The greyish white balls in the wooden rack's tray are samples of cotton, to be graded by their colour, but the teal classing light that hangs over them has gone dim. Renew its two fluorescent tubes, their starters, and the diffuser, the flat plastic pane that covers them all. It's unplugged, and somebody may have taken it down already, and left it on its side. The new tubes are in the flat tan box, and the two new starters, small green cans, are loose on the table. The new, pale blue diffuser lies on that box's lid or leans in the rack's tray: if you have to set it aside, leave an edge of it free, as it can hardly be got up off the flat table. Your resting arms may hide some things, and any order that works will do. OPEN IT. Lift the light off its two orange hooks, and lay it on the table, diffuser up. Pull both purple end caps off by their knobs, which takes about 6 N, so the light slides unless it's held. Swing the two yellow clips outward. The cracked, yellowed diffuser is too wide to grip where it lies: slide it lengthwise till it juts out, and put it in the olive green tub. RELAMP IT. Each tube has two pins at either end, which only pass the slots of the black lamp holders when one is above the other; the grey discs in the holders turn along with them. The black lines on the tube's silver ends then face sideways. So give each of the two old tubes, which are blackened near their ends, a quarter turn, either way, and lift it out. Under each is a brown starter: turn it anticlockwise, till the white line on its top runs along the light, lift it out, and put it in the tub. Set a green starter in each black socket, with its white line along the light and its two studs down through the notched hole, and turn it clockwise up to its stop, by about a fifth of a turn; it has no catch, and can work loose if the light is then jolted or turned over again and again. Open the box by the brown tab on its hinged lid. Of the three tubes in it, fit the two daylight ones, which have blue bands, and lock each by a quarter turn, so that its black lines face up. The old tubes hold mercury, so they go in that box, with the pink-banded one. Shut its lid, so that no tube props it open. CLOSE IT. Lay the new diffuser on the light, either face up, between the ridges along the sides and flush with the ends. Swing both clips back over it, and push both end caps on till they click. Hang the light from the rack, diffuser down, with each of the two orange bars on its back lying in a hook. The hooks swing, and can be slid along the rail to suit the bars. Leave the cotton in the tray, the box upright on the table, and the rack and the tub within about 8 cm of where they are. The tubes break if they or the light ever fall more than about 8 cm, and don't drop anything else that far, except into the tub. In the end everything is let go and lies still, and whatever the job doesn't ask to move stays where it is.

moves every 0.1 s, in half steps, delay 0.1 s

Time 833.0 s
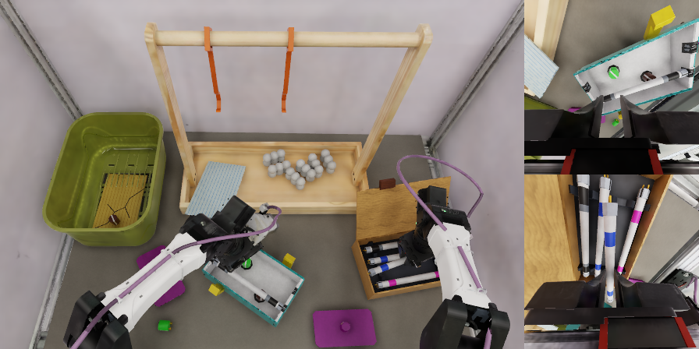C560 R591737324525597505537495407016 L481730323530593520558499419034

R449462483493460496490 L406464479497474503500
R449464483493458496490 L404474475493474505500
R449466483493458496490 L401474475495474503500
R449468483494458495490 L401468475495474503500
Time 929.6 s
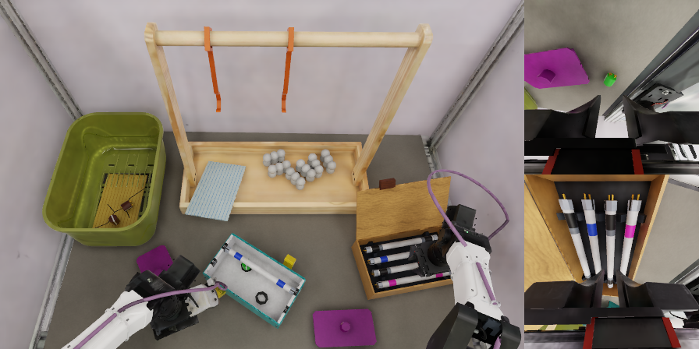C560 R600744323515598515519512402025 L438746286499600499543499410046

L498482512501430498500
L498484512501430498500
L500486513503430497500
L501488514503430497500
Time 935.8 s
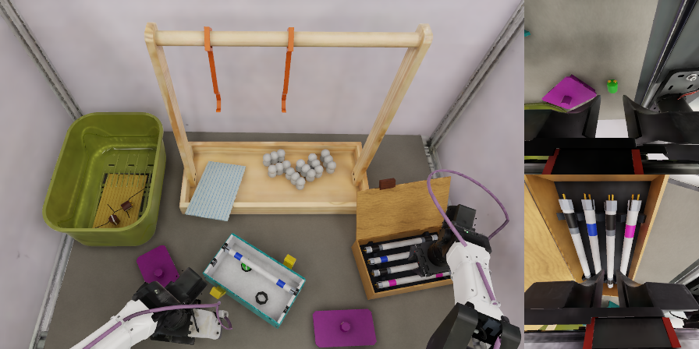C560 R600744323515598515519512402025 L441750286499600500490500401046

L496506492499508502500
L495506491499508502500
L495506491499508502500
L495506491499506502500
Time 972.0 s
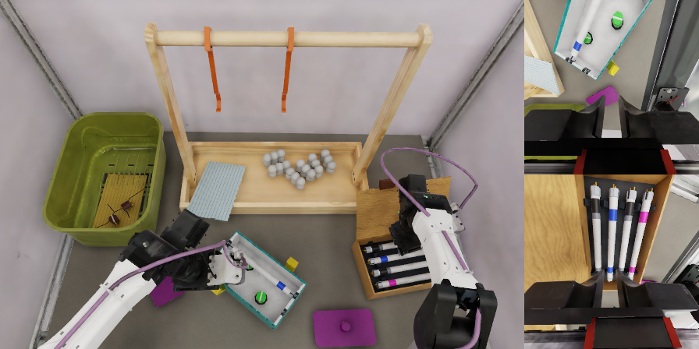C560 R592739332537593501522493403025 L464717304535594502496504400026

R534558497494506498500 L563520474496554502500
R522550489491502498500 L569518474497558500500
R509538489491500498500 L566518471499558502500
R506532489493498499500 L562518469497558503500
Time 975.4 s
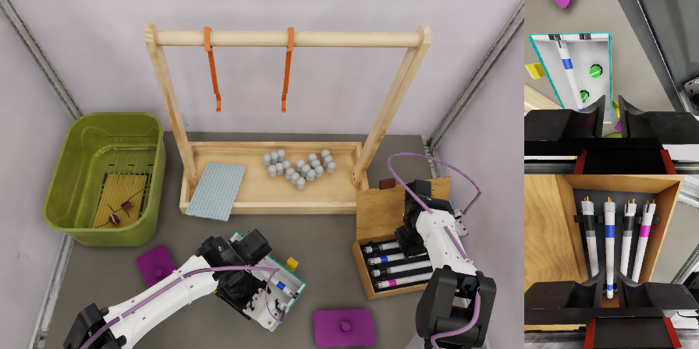C560 R598748332538592498519491402025 L487732297526594479438500421026

R496488533561496511500 L510540513
R495490512562496513500 L506542508503500497500
R495496493559498513500 L500542503501500498500
R493498499545496511500 L502526504
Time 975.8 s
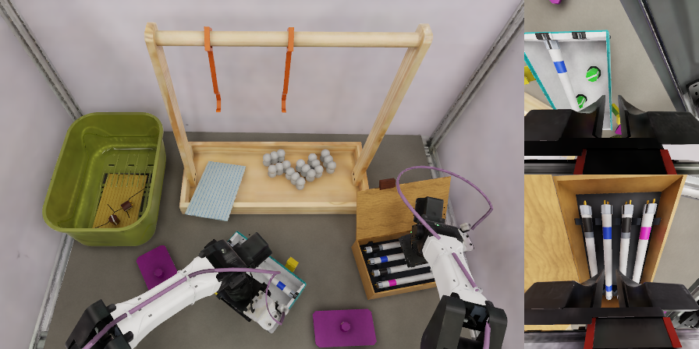C560 R599748328535591520517515403025 L487738296525594478438498422026

R493494518532496508500 L505514507
R491494536520492507500 L509504510
R489500532513494506500 L508502509
R488504521509494505500 L506502508
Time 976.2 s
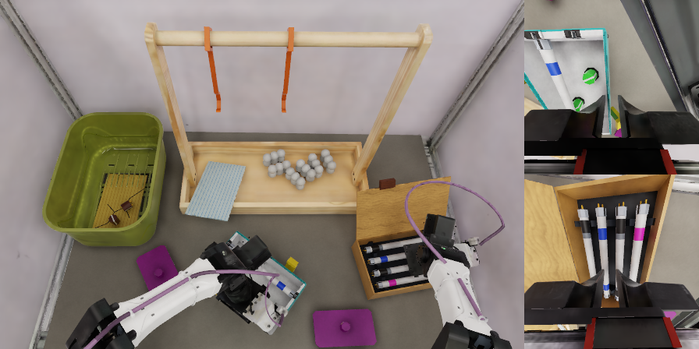C560 R600747327535589530516526405025 L487740296525594478438498422026

R487506518506494505500 L503502505
R490508512505496504500 L502502504501500498474
R492508506 L499502502500500500474
R494508501 L499500502500500500484
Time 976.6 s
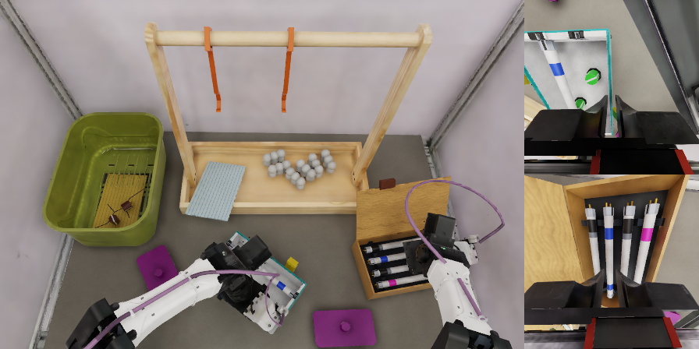C560 R599746330533588534517530406025 L487740297526594479438500422010

R496506499
R496504499
hold
L510500500500482500497
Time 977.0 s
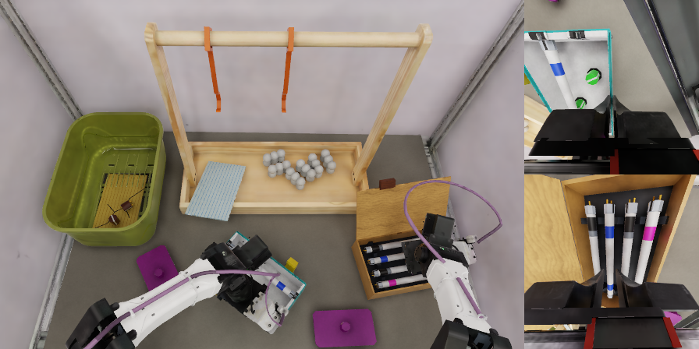C560 R598747330532588534517530406025 L487740297526594479438500422004

L523500501500466500497
L533498498500454500497
L538498498497448500497
L539498494497448500497
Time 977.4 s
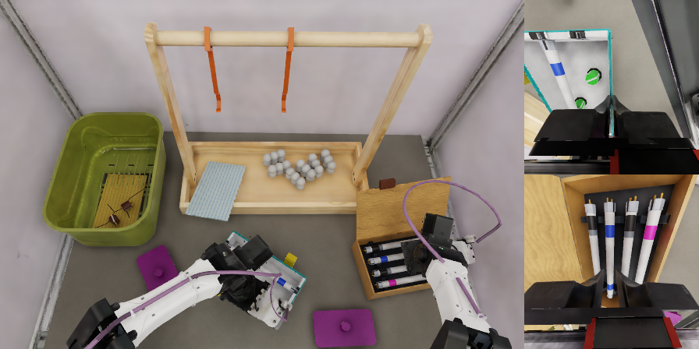C560 R598747330532588534517530406025 L489740298528594482446500416004

L543498499500450500497
L543498502500448500497
L543498502500448500497
L545498506500446500497
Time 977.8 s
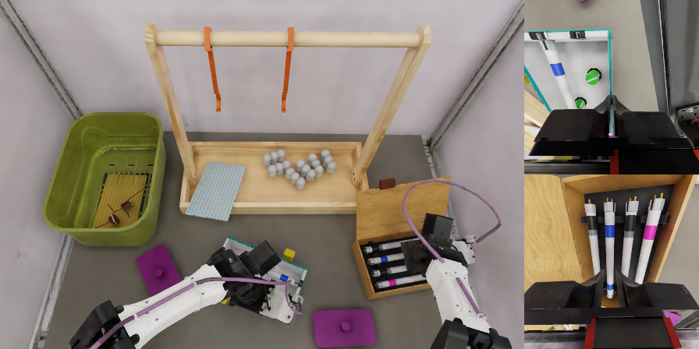C560 R598747330532588534517530406025 L494740296531594488465499406004

L543498507500446500497
L545498509500446500497
L544498510500446500497
L545498511500446500497
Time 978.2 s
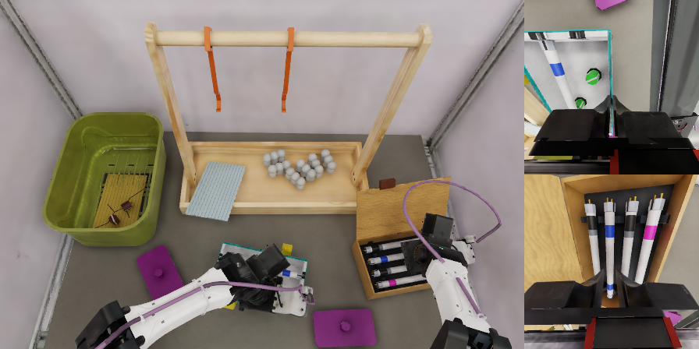C560 R598747330532588534517530406025 L499740296532594494483499402004

L545498511500444500497
L542498512501450498497
L542498509501458498497
L532498508501468498497
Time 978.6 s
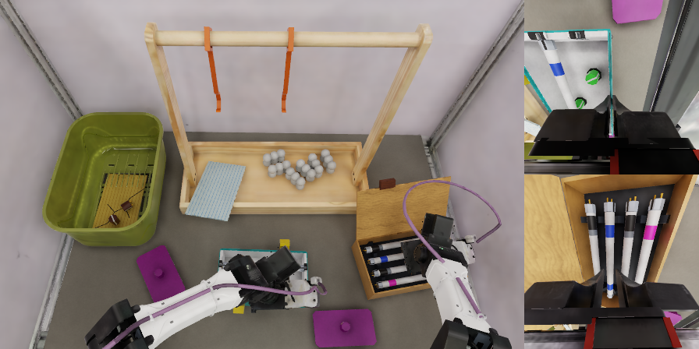C560 R598747330532588534517530406025 L503740297533595499498499400004

L526498509501474498497
L519498508501480498497
L515498507501484498497
L515498507501486498497
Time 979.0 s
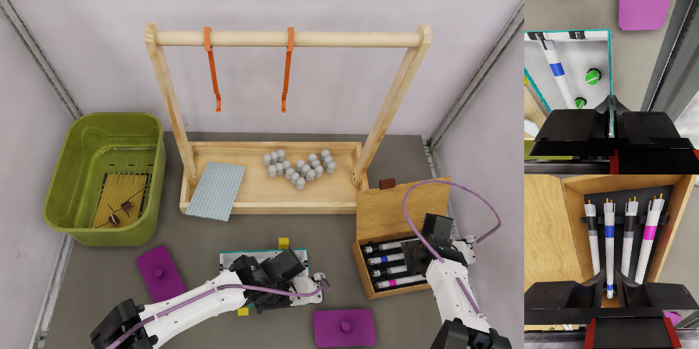C560 R598747330532588534517530406025 L505740297533595501505499400004

L513498506501486498497
L512498505501488498523
L509498505501492498523
L507498504501496498520
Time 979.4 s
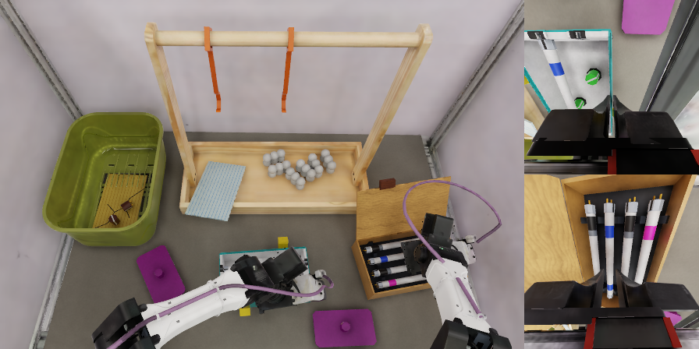C560 R598747330532588534517530406025 L506741298532595502510498401015

L505490507505500497500
L505484507507504495500
L503484505507504495500
L502484504505504497500
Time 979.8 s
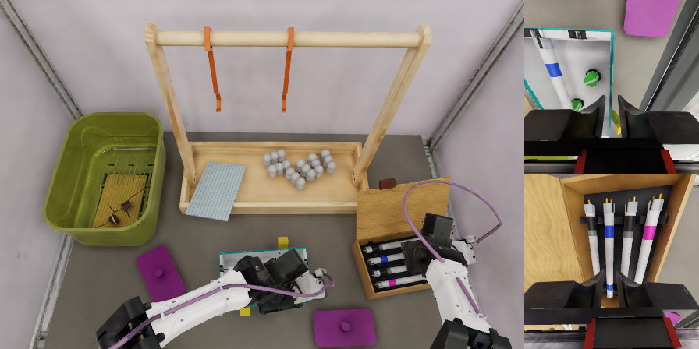C560 R598747330532588534517529406025 L507742298532595502513498401026

L493470502504508498500
L489458501503510500500
L483450499502510501500
L483460496499508502500
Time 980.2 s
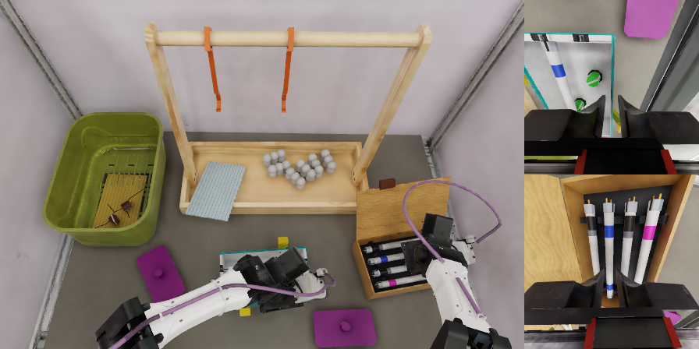C560 R598747330532589534517529406025 L508740298533594503511499401026

L480468493497508503500
L481476492497508503500
L484476492497508503500
L487474494497506500500
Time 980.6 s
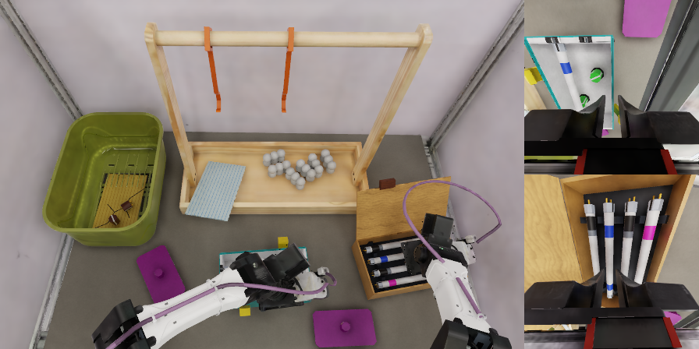C560 R598747330532589534517529406025 L507735298532595503508501400026

L489470494
L489470494498506499500
L488474493
L488480493
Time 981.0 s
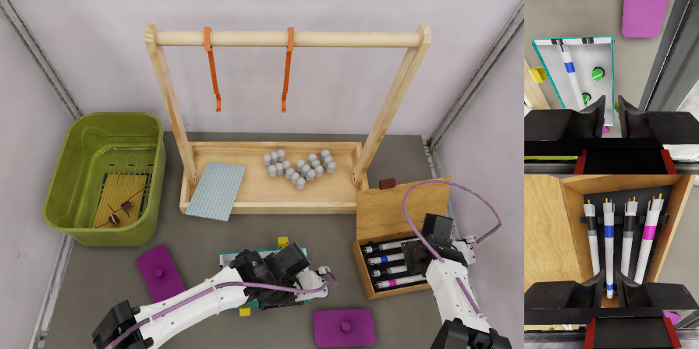C560 R598747330532589534517529406025 L507732299533594503507501400026

L488486493
L489488494
L489490494
L489490494
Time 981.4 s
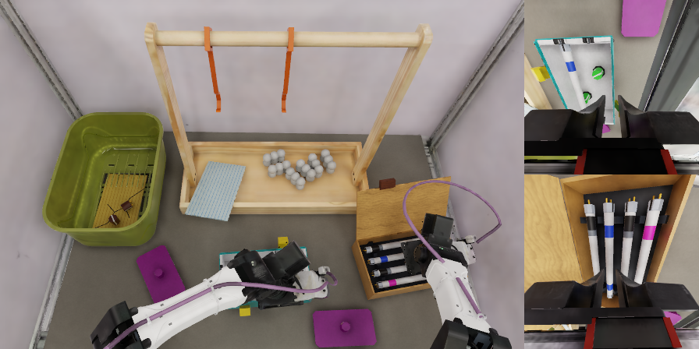C560 R598747330532589534517529406025 L507731299533594503506501400026

L491490495
L494492495
L497496497
hold
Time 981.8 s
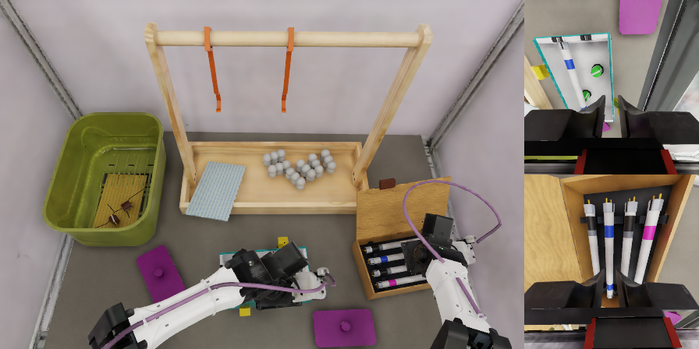C560 R598747330532589534517529406025 L506730298533594502505501400026

hold
hold
hold
hold
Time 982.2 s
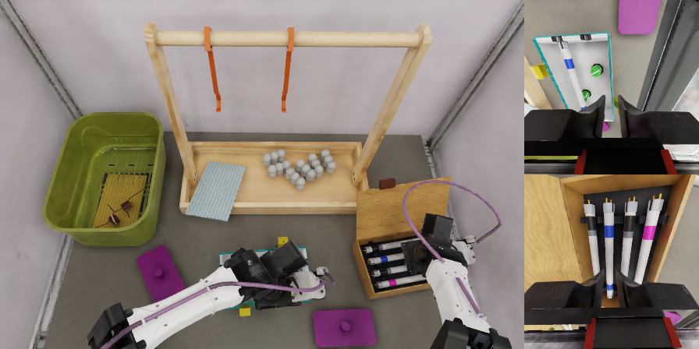C560 R598747330532589534517529406025 L506730298533594502505500400026

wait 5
R499502489483500499500
R496504476467502496500
R496500486451500493500
R497488503449500489500
R500486503458500491500
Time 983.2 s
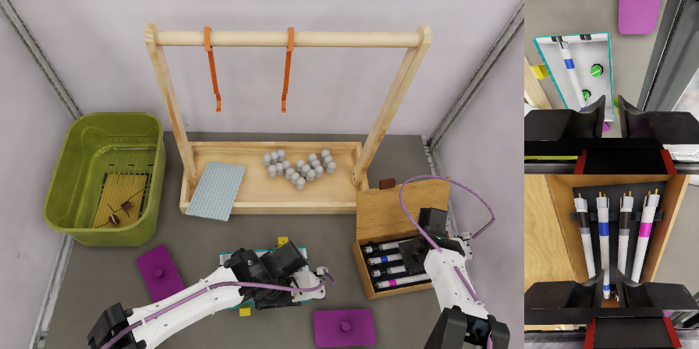C560 R597749329533592521519515403025 L506730298533594502505500400026

R503484497468502492500
R504484493475504492500
R504482501478504492500
R503484513482502493500
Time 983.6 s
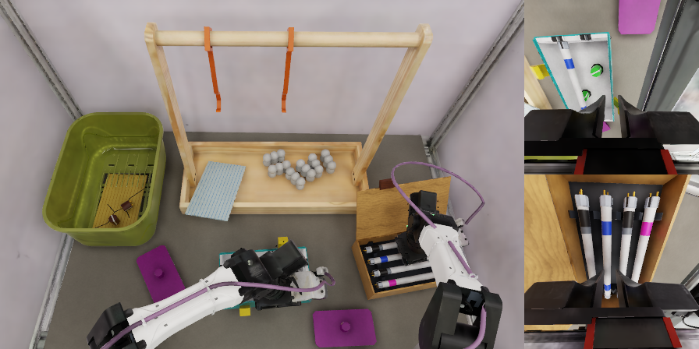C560 R597749330535593506519498402025 L506730298533594502505500400026

R503486513484500494500
R503486505489502494500
R504484501494502495500
R504484498
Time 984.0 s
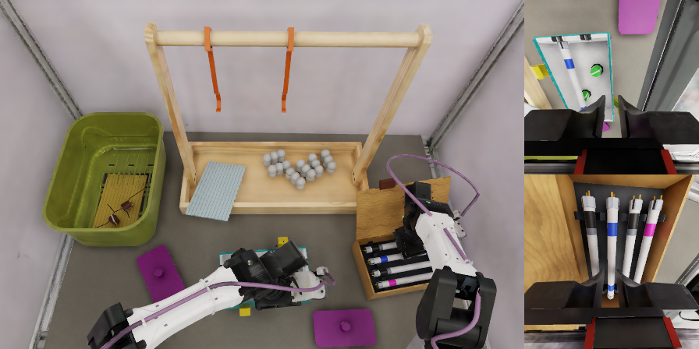C560 R597749332536593499520492402025 L506730298533594502505500400026

R503484503
R503484505
R505484507
R504486508
